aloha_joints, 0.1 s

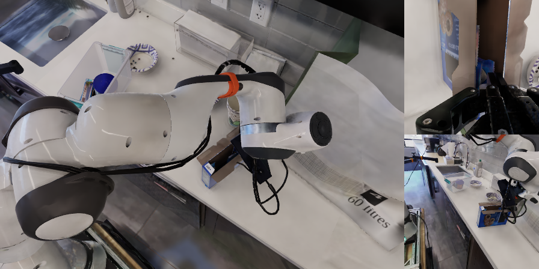R joints -5 20 -22 -105 36 109 -34, 577 -154 148, 5 46 -89, 16 87 46, 5. Camera 201 -308 949, 35 29 -89, 66 -75 1
[-0.085, 0.349, -0.392, -1.824, 0.622, 1.898, -0.591, 0.06]

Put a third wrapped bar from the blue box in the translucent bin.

[-0.068, 0.337, -0.390, -1.861, 0.631, 1.947, -0.594, 0.07]
